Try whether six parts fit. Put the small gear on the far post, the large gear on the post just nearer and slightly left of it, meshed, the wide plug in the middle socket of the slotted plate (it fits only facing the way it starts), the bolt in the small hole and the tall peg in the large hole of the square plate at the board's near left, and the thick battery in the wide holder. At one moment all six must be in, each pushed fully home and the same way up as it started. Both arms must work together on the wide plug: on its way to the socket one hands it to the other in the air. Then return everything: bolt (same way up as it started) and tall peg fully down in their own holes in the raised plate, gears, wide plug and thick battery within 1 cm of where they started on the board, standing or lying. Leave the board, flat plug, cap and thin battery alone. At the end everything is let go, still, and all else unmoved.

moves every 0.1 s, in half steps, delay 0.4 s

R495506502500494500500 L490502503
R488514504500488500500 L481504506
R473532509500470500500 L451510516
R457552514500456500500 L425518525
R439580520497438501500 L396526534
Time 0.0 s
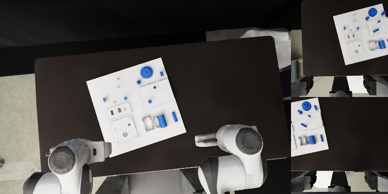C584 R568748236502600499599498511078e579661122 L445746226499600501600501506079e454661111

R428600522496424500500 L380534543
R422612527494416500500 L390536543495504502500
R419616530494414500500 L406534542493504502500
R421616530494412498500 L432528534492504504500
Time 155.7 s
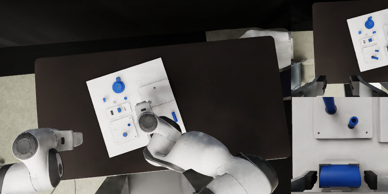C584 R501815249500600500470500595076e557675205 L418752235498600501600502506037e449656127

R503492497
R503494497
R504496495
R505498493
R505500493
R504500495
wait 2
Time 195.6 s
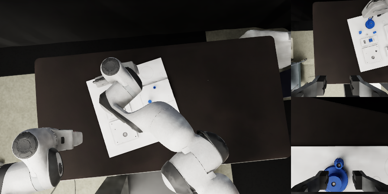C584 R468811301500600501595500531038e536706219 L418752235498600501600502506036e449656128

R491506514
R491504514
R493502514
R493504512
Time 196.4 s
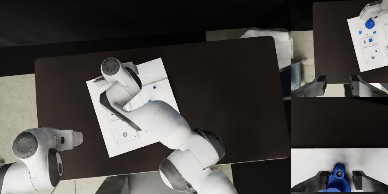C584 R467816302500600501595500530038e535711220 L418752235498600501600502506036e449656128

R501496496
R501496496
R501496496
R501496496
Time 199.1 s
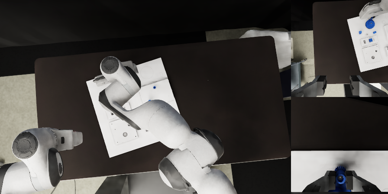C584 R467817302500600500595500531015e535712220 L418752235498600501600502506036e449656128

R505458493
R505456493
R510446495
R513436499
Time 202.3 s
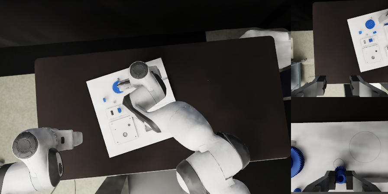C584 R493816296499600498596501529015e547695218 L418752235498600501600502506036e449656128

R495504507
R499502504
hold
hold
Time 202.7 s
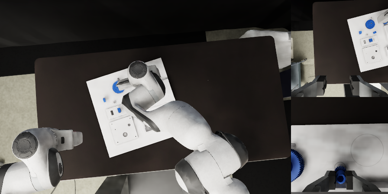C584 R492817297499600499596501529015e546696219 L418752235498600501600502506036e449656128

hold
hold
R503500499500500500524
R503500499500500500524
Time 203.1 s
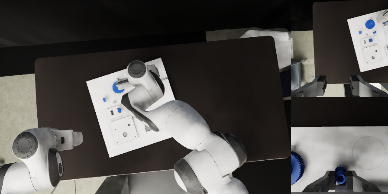C584 R491817298499600500595501530015e546697219 L418752235498600501600502506036e449656128

R501500498500500500516
hold
hold
hold
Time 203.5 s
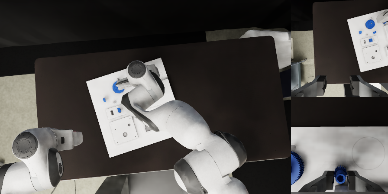C584 R491817298500600500595500531030e546697219 L418752235498600501600502506036e449656128

hold
hold
R501488498
R501476498
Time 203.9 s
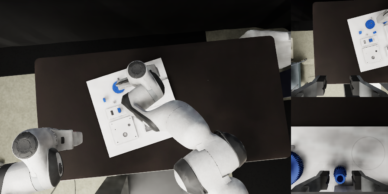C584 R491817298500600500595500531036e546697219 L418752235498600501600502506036e449656128

R501460498
R501444498
R491424495498500499535
R483408487496500499535
R440424471494502498521
R398444460
R378470455
R373492457
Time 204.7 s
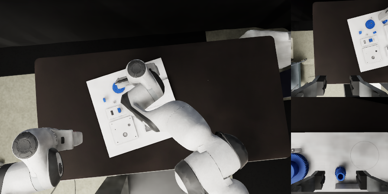C584 R490812300499600502595500531061e546695218 L418752235498600501600502506036e449656128

R406518472
R438540488
R473556503
R494564511
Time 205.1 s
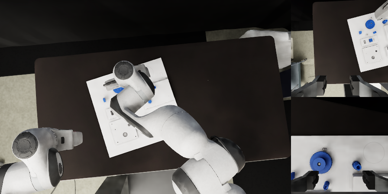C584 R477804295499600501595500531071e543693215 L418752235498600501600502506036e449656128

R500556513
R498548512
R494532511
R493520508
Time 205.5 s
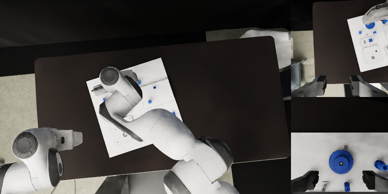C584 R467808291500600500595500531071e537698215 L418752235498600501600502506036e449656128

R493508508
R493502508
R493498506
R493498506
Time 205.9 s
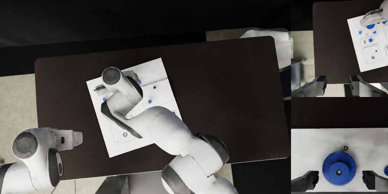C584 R468816291500600499595500530071e536702217 L418752235498600501600502506036e449656128

R494500504
R494500504
R496500505
R497500503
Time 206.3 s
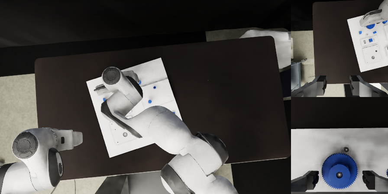C584 R468817292500600499595501530071e536704217 L418752235498600501600502506036e449656128

hold
hold
hold
hold
hold
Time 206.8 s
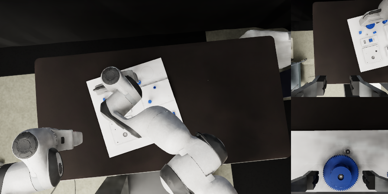C584 R467817292500600500595500530071e535704217 L418752235498600501600502506036e449656128

hold
R501498498500500500460
R501498498500500500460
R501498498500500500469
R501498498500500500491
R501498498500500500493
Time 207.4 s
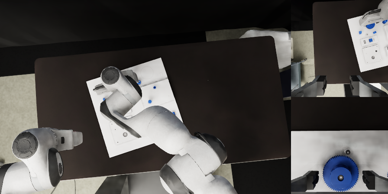C584 R467817292500600500595500530063e535704217 L418752235498600501600502506036e449656128

R501498498500500500493
R501498498500500500493
R504492495
R507484492
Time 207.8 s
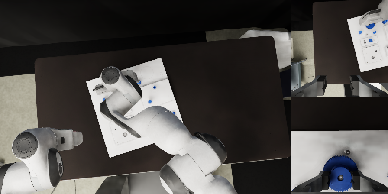C584 R467817292500600500595500530032e535704217 L418752235498600501600502506036e449656128

R507472492
R507460492
R508448490
R506442489
R510430495
R516420502
R561434520
R603452538
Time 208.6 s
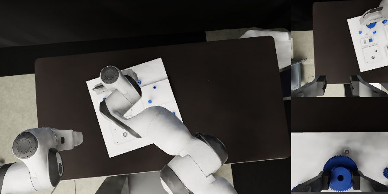C584 R467814293501600500595499530032e535703216 L418752235498600501600502506036e449656128

R646476556
R668490564494498504490
R656498556496498505490
R632500542495498507490
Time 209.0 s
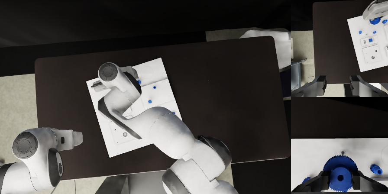C584 R469805296501600501596498530032e538698215 L418752235498600501600502506036e449656128

R586514521497496508490
R549528505499496508490
R517544494499496508490
R502558490499496508490
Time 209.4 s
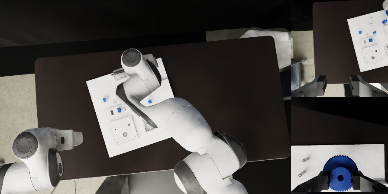C584 R490803307503600501596497529032e546696218 L418752235498600501600502506036e449656128

R496556492499496508490
R496552494500496506490
R496538499500498506490
R497526501502498507490
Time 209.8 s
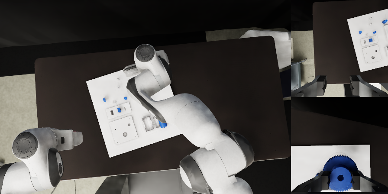C584 R502807311503600500596497529032e550696221 L418752235498600501600502506036e449656128

R496516505502498507490
R496512505502498507490
R496510505502498505490
R496512505502498505490
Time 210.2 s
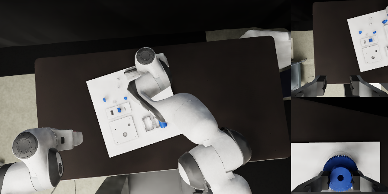C584 R502814309503600499596498529032e550699222 L418752235498600501600502506036e449656128

R496512505502498505490
R494514504502498507490
R494514504502498507490
R494512504502498507490
R496512505500498504490
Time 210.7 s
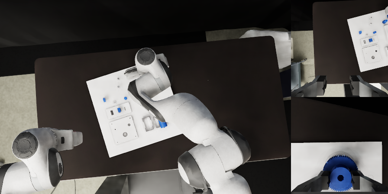C584 R502815309503600499596498529032e550700222 L418752235498600501600502506036e449656128

R496510505500498504490
R496510505500498504490
R494510504502498505490
R493510506502498505490
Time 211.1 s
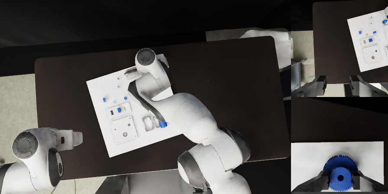C584 R502816309502600499596498529032e549700223 L418752235498600501600502506036e449656128

R494508504500498504490
R497506503
R497504503
R497502503
R497502503
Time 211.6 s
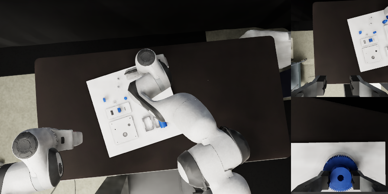C584 R502817309502600500596498529032e549701223 L418752235498600501600502506036e449656128

R497502503
hold
hold
hold
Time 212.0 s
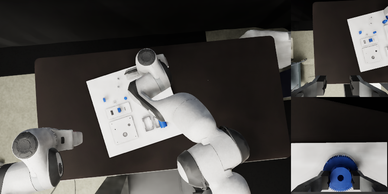C584 R501817310501600499595499530032e549701223 L418752235498600501600502506036e449656128

hold
R501500498
R501498498
R501498498499500502540
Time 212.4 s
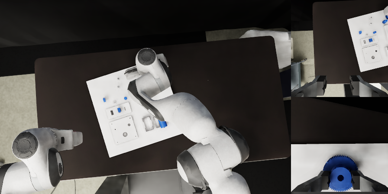C584 R501817310500600499595500530032e549702223 L418752235498600501600502506036e449656128

R501498498499500502540
R501498498500500500531
R503498499500500500509
R503496499
R503496499
R503496499
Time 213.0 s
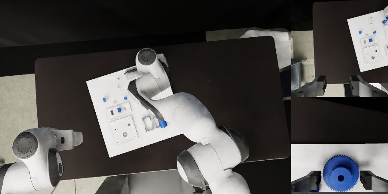C584 R501817310500600499595500530068e549702223 L418752235498600501600502506036e449656128

R503496499
R503496499
R503486499
R503474499
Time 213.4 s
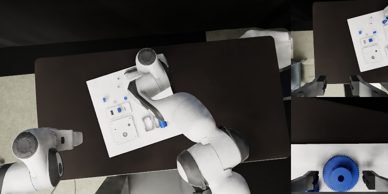C584 R501817310500600499595500530071e549702223 L418752235498600501600502506036e449656128

R503458499
R503446497
R502424490
R501410481
R477424442496500499464
R454442404496500499464
R426468360494500498480
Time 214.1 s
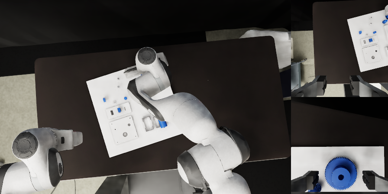C584 R500814311499600501595500530071e549700222 L418752235498600501600502506036e449656128

R411484333494502498500
R401490323496502499507
R404490322
R418488335
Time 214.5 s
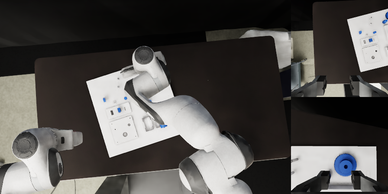C584 R496804308499600501595501531031e549694218 L418752235498600501600502506036e449656128

R430486350
R451494384
R469502410
R489520443
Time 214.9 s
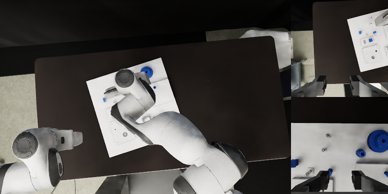C584 R478804284499600499595501532036e543687210 L418752235498600501600502506036e449656128

R501534464
R508544479
R509556488
R507556494
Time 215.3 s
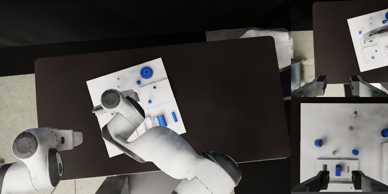C584 R468805268499600499595502532036e538684205 L418752235498600501600502506036e449656128

R504554495
R501542496504502495500
R499530497504502495500
R496518499504502495500
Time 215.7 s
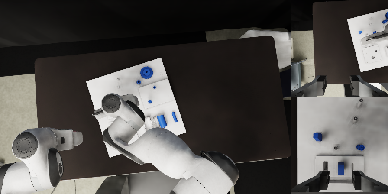C584 R468810265498600498595502531036e537685205 L418752235498600501600502506036e449656128

R496510500506502496500
R497506503505502498500
R497506503
R499506502
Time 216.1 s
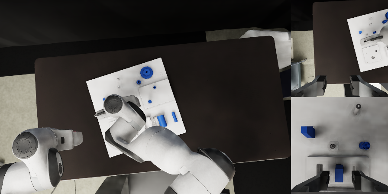C584 R469816264498600497595502531036e536688207 L418752235498600501600502506036e449656128

R499506502
R499506502
R497506501
R497504501
